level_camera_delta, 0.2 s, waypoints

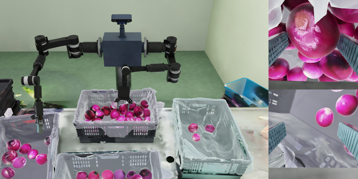R -615 1104 1110, 6 80 -59, -49 54 68, 82. L -87 1209 1488, -6 98 -20, 99 3 -13, 78. Base. Camera 1321, 0 56 83, 100 0 0

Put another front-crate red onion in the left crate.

R498460512500500500502 L499500500500500500484 B500500500
